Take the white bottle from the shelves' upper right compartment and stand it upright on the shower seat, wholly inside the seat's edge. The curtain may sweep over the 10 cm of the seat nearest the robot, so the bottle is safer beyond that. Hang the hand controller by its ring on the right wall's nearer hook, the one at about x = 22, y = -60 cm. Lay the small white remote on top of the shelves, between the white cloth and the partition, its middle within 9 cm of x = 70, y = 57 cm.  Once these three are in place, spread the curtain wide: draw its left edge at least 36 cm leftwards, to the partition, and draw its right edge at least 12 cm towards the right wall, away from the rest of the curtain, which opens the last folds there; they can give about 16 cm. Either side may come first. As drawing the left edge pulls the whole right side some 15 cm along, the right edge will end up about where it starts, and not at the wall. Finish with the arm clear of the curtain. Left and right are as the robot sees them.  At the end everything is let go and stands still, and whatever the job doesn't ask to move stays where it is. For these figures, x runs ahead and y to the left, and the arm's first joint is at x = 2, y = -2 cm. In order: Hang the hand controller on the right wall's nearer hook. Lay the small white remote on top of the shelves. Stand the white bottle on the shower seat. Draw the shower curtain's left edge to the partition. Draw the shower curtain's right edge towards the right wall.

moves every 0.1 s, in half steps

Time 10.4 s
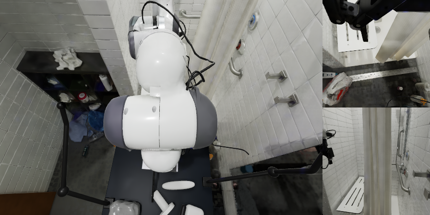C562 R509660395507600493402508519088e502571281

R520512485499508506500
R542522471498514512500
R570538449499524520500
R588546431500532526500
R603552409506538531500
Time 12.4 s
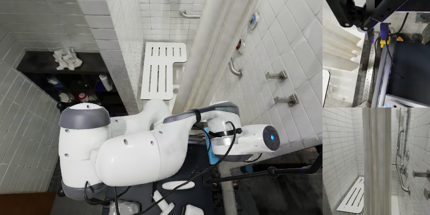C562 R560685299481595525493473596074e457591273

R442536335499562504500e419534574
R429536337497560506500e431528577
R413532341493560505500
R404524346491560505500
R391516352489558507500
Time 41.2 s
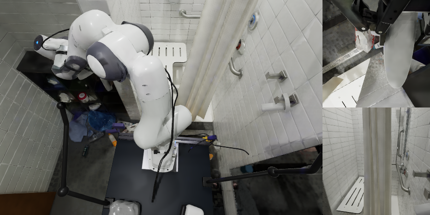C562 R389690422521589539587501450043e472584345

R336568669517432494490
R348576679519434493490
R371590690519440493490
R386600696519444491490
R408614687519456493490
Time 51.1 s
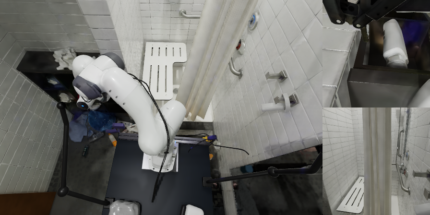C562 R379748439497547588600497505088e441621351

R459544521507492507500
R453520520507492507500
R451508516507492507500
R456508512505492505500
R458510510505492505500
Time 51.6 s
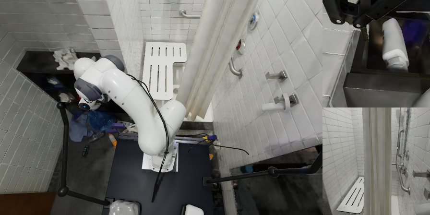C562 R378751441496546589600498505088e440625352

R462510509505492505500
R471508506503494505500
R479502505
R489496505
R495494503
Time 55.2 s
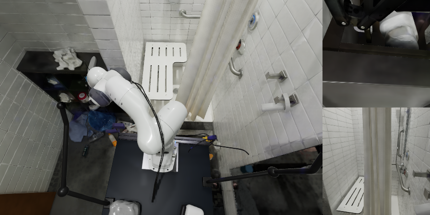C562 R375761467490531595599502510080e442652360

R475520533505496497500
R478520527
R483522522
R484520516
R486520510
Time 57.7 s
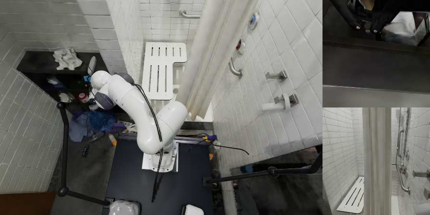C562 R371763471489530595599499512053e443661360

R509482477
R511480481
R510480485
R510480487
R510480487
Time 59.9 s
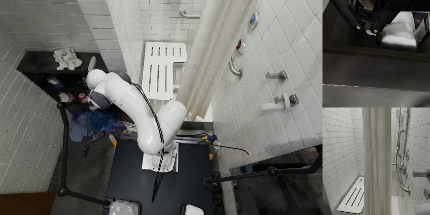C562 R371761465489528595599500512053e440654358

R511494403498500500490
R516488385
R554482372496508499490
R589478363496518497490
R642476376494532497490
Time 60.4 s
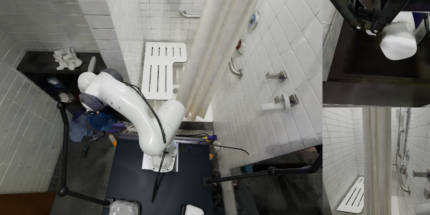C562 R375761446490527596600501510053e435644351

R678476391492544497490
R704476413492550497490
R712476428492554497490
R714480442490554497490
R713484450488554496490
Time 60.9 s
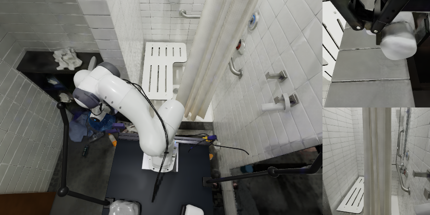C562 R408760434518528594598501481053e436631348

R711490464488552496490
R709494474488550496490
R702502495492540497490
R696506515494534497490
R681512547498522498490
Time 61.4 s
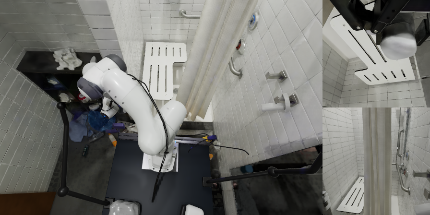C562 R445760435541529586590499457053e442627356

R666520573498510500490
R637532602498496502490
R621544619496488501490
R601556635496482501490
R583564649496478501490
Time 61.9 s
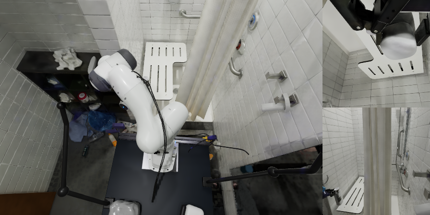C562 R470762457536528589593500463053e451631366

R565576658496476501490
R554586663496474501490
R541600655496476501490
R533610646496478499490
R520624618496486499490
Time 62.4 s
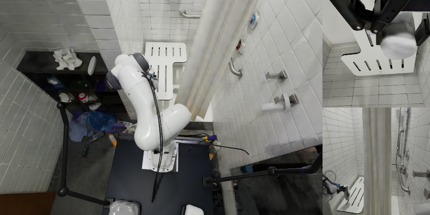C562 R480772486521527594597500478053e462647377

R509632596496492501490
R499630566494496499490
R493622548494498499490
R494604529
R500588518
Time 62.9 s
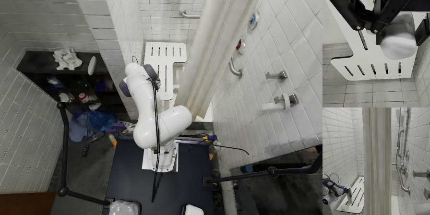C562 R480788496517528595598501482053e472667380

R505570511494504497490
R507558507494504497490e552560501
R510544503494506499490e546542502
R512534502494506499490
R512524502496506497490
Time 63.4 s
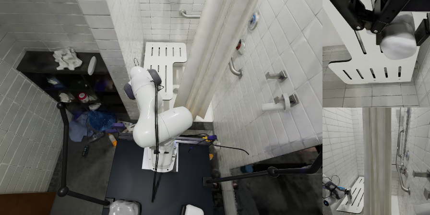C562 R480794498517528594598501482053e476675379

R510522501496504497490
R506522499496504497530
R506524497496504497530
R509522495496504497530
R509520493496502499521
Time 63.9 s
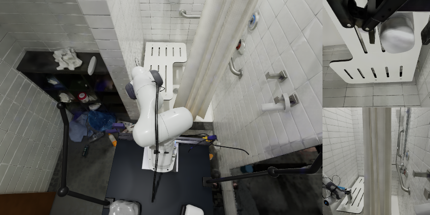C562 R480794499518528594598500481076e478676380

R507518491496502499512
R501516490
R497510494
R497504495
hold
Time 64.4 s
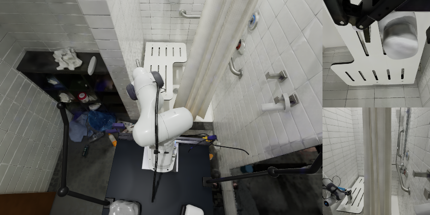C562 R481797498519529594598500480083e479678379

hold
hold
hold
hold
hold
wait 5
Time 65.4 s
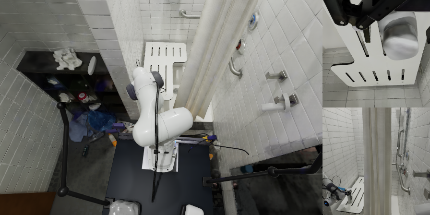C562 R481797498519529594598500480083e479677379

R493492477
R488488454
R484478425
R483462403
R487442385501504504500
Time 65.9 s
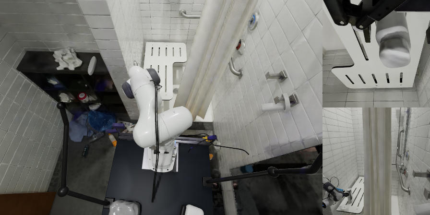C562 R478796489519531593598498481083e473670379

R495424374501510508500e437356502
R506396366498522516500e450328499
R515376359497534524500
R527350360494548531500
R533330361493558537500
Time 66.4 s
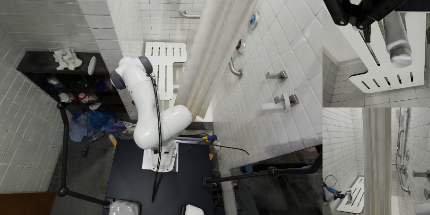C562 R479782469532536587592507463083e466645378

R544316371492566541500
R553310378490572545500
R562312387489574551500
R571312397491576553500
R578314406492576555500
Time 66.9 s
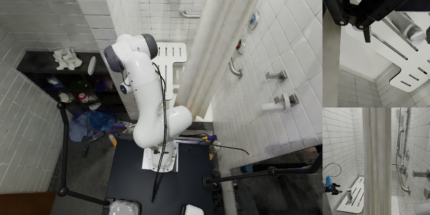C562 R488752451556554563559527424083e474609371

R579316408495574554500
R579320412497570554500
R578324414499568552500
R580330416503564553506
R580336418507562551506
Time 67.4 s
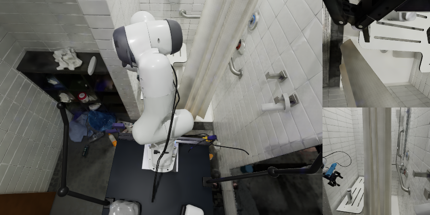C562 R501722440555576534505538408086e493581351

R582340420511560552500
R584344421515560551500
R589346421521558553500
R593348422525558554500
R601346427529556554500
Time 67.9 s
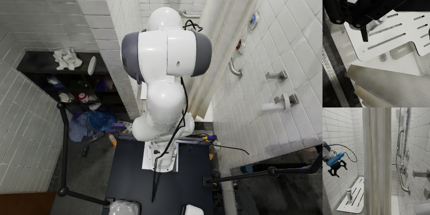C562 R516693431536590526454541421088e506568321

R604346432533556557500
R607348442539552558500
R607352452543550556500
R606358464545546555500e538532340
R603362474547542555500
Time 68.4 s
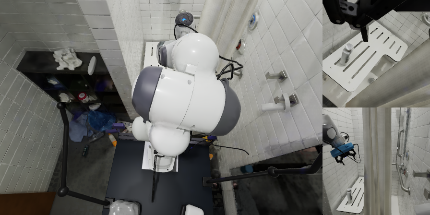C562 R538664426512589543416533456088e515569290

R603364484547540553500
R604366490550538551500
R598368495548534549500
R591370502548530547500
R574388504541524542500
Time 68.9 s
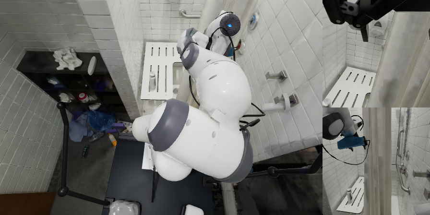C562 R560638425501571570401512490088e522577272

R562404504536518535500
R534440505521510523500
R513468506511502512500
R497488508
R493496509
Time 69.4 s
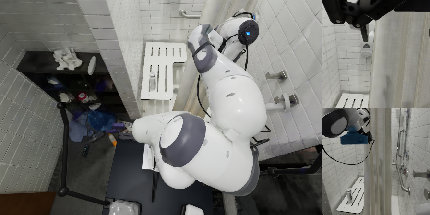C562 R567628425499561580400500499088e527581267

R493500507
R495500505
R497500506
hold
hold
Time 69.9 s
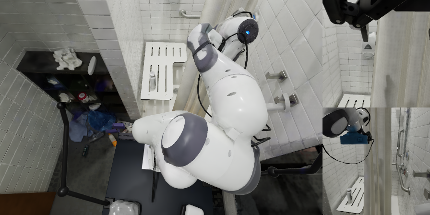C562 R566628426498560580400499498088e528581267

R502504498
R502504498
R502504498
R502504500
R504504501
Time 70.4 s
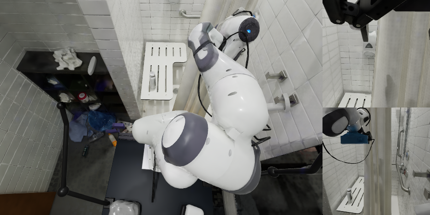C562 R566628426497561579400499497088e528581268

R502502500
R502502498
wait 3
R502500529
R504500559
R505500583
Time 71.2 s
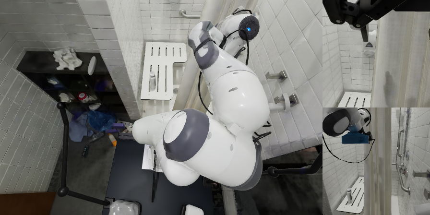C562 R566628429497562578400500496088e529580270

R505500583
R505498581
R506498572
R505496563
R507494555
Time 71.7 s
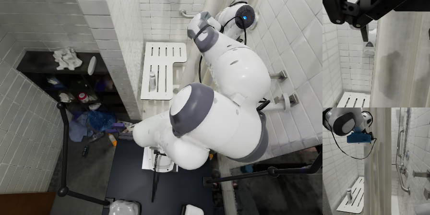C562 R566629441497563578400501495088e532576283

R504494547
R503494535
R504494529
R502496527
R502494529504502503500
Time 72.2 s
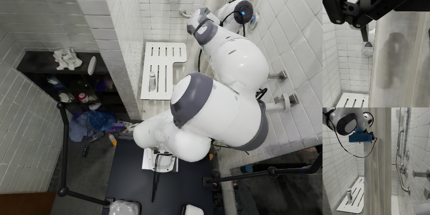C562 R567629446497563577400501496088e533574288

R500496530
R500496530
R499496524
R500496518506504503500
R500496512506504503460
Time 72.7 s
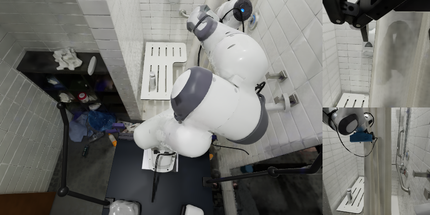C562 R566629449497564577400501496087e533574291

R501496510506504503460
R501496508506502503460
R499494508506502503460
R499496506504502501460
R497498506502502500460
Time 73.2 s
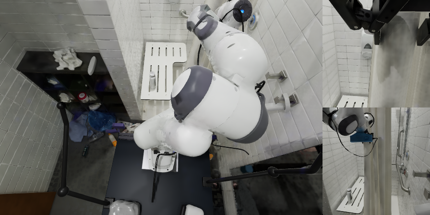C562 R567629449497562578400500496058e533574292

R497498504502502500460
R498498502502502500460
hold
hold
hold
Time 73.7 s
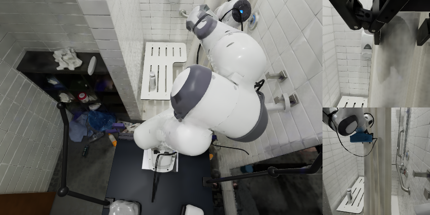C562 R567629450497562578400500497058e533573292

hold
hold
hold
hold
hold
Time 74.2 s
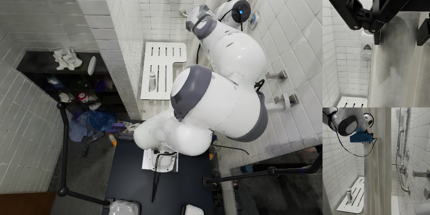C562 R567629450498562579400500497058e533573292

hold
hold
hold
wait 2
R470498500
R439498502
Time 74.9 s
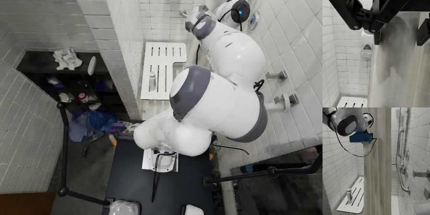C562 R565629450498562579400500497058e532573292

R425498502
R413498504
R409498504
R405498503
R427498502
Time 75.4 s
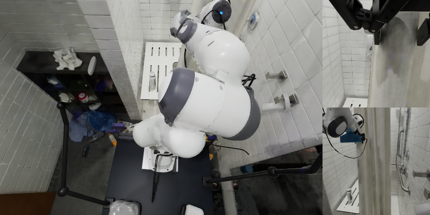C562 R549629450498561579400500498058e526571291

R425498502
R421498501
R407498501
R425498502
R421498501
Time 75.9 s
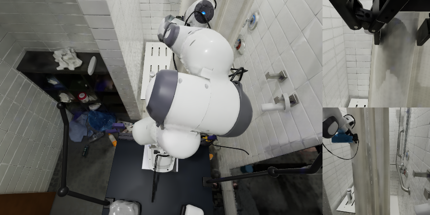C562 R535629450498561579400499499058e520570290

R417498503
R405498501
R425498502498496498490
R423498504499496496490
R421498503499496496490
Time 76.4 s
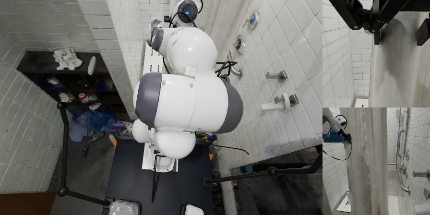C562 R521629451498561579400498499058e515569290

R409498504499496496490
R427498504499496496490
R425498504499496496490
R421498503499496494490
R411498504499496494490
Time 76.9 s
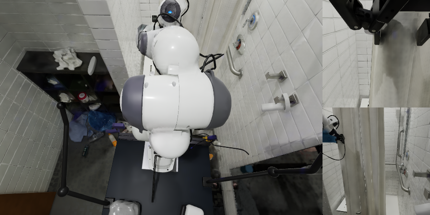C562 R506628451498562579400497499057e508568291

R429498504499496494490
R427498504499496494490
R425498506499496494490
R412498506499496494490
R432498507499496494490
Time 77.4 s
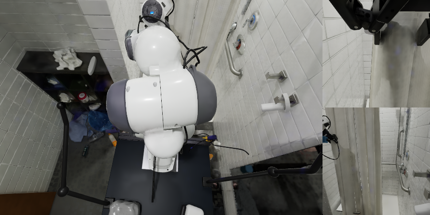C562 R491628450497561579400497499057e502568291

R428498508499496494490
R426498510499496494490
R420498511499496494490
R432498513499496494490
R442498514497496494490
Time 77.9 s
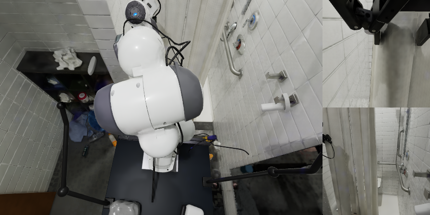C562 R477628450497560580400497498057e496569291

R452498514497496494490
R456498514497496494490
R462498513497498494490
R468498512495498493490
R480498511495498493490
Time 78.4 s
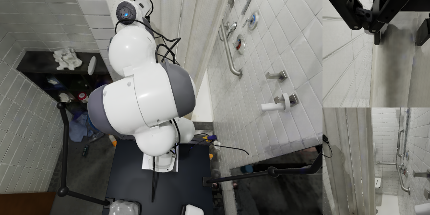C562 R470628451496560580400497498057e492569292

R484498512495498493490
R484498512495498493490
R480498511495498493490
R479498509495498493490
R481498509495498493490
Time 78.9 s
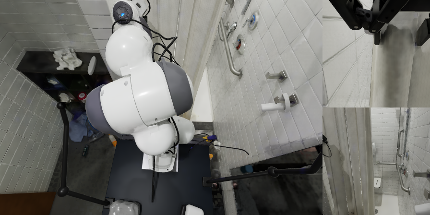C562 R467628451496560580400497498057e491569292

R487498508495498493525
R493498509495498493525
R497498510495498493525
R501500510495500493518
R507504509495500493508
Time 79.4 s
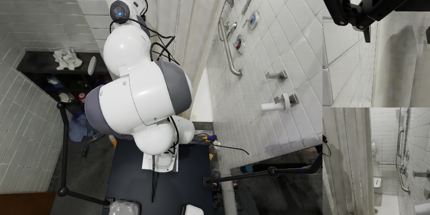C562 R464628451496560580400498496082e491569293

R509506507495500495500
R507504505
R506502503
R504500501
R504498501
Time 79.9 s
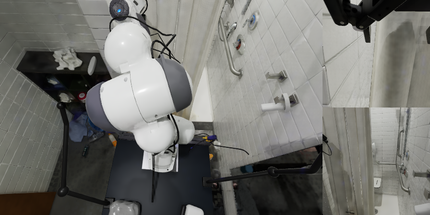C562 R465628452497562579400500497082e491569294

R504500499
hold
hold
hold
hold
hold
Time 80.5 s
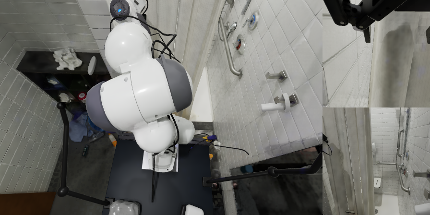C562 R465628452498562579400500497082e491569294

hold
hold
hold
hold
hold
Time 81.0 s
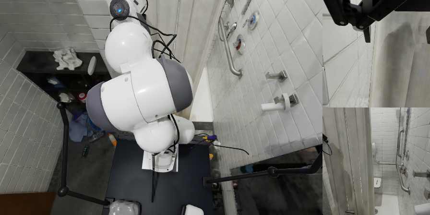C562 R465628452497562579400500496082e491569294

hold
hold
hold
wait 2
R498494471
R494490443
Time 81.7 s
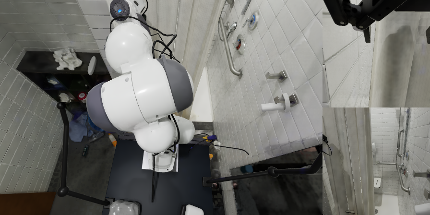C562 R465629451497562578400500496082e492569292

R509490404498502500500
R525490374496504499500
R580506374482508498500
R627520384470510496500
R663534415462508497500
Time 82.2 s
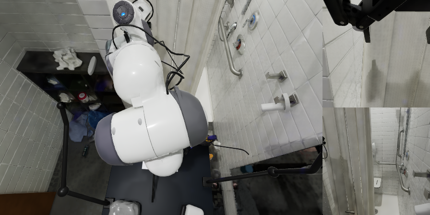C562 R476630434500570572400502499082e499573277

R673542443460504501500
R670546465461498505500
R666548478465494507500
R663544488470490510460
R662538498476488511460
